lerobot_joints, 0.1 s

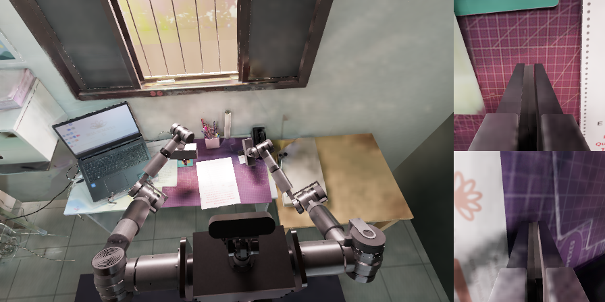R joints 151 -97 -117 -45 9 70 -71, 710 -121 15, 57 5 -82, 81 8 58, 0. L joints -144 -93 136 -62 -36 104 -40, 613 227 92, 0 0 -100, -6 -100 0, 0. Camera -159 38 1314, 56 -3 -83, -8 -100 -2
{"right_j1.pos": 150.7, "right_j2.pos": -96.5, "right_j3.pos": -116.8, "right_j4.pos": -45.2, "right_j5.pos": 9.1, "right_j6.pos": 69.7, "right_j7.pos": -70.8, "right_grip.pos": 0, "left_j1.pos": -144.4, "left_j2.pos": -93.2, "left_j3.pos": 136.5, "left_j4.pos": -61.7, "left_j5.pos": -36.0, "left_j6.pos": 103.9, "left_j7.pos": -39.6, "left_grip.pos": 0}

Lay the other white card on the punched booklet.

{"right_j1.pos": 149.2, "right_j2.pos": -96.1, "right_j3.pos": -116.9, "right_j4.pos": -48.4, "right_j5.pos": 9.0, "right_j6.pos": 71.5, "right_j7.pos": -70.5, "right_grip.pos": 0, "left_j1.pos": -144.4, "left_j2.pos": -93.2, "left_j3.pos": 136.5, "left_j4.pos": -61.7, "left_j5.pos": -36.0, "left_j6.pos": 103.9, "left_j7.pos": -39.6, "left_grip.pos": 0}
